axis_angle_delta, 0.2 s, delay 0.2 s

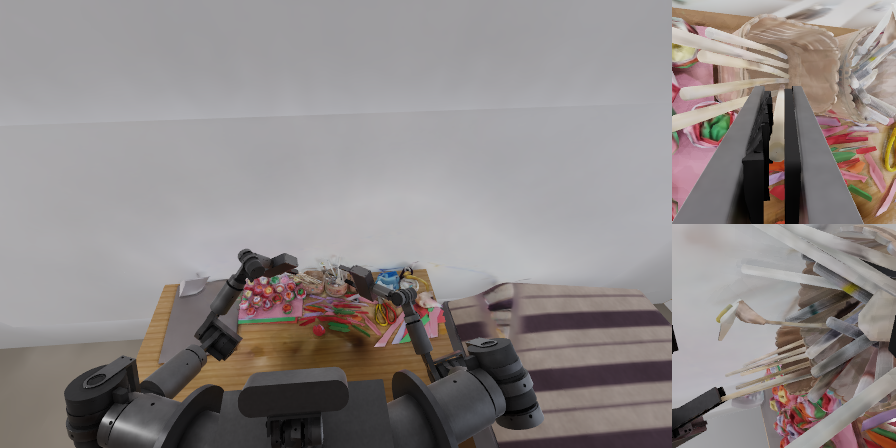R 575 -141 152, 65 66 -37, -25 -27 -93, 90. L 585 91 183, 22 -54 -81, -3 -84 54, 5. Camera -100 -58 1285, 66 -4 -75, -7 -100 0

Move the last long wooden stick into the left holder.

right gripper: 9.0
left position: 0.0 0.0 0.0; rotation: 0.49 -0.58 -0.65 0.1; gripper: 3.0
